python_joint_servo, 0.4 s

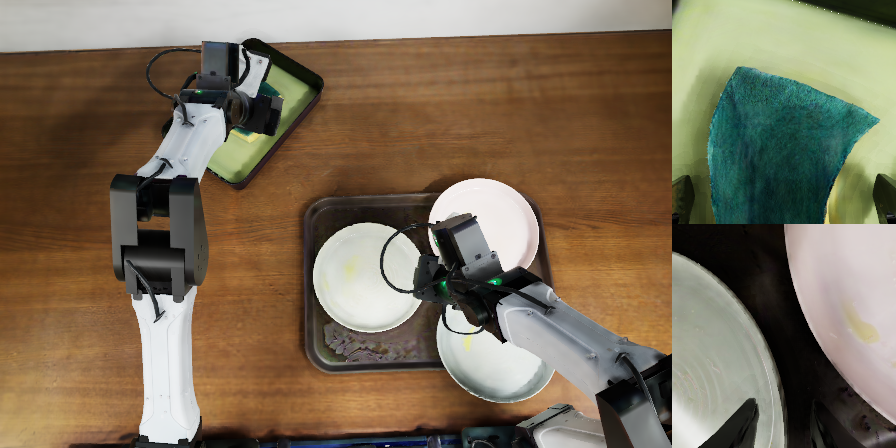R joints 23 83 33 -15 -3 36, 268 -120 29, 37 22 -90, -12 -95 -28, 26. L joints -6 143 113 -26 8 12, 602 161 23, 53 -20 -82, -34 -94 1, 86. Camera 28 32 898, 36 -1 -93, -4 -100 0
right.servo_j([0.404, 1.444, 0.568, -0.256, -0.055, 0.632])
right.gripper.move(0.026)
left.servo_j([-0.109, 2.491, 1.976, -0.454, 0.142, 0.204])
left.gripper.move(0.086)

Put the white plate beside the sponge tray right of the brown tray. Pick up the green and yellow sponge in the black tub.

right.servo_j([0.407, 1.445, 0.549, -0.240, -0.054, 0.634])
right.gripper.move(0.025)
left.servo_j([-0.111, 2.489, 1.969, -0.447, 0.119, 0.187])
left.gripper.move(0.085)
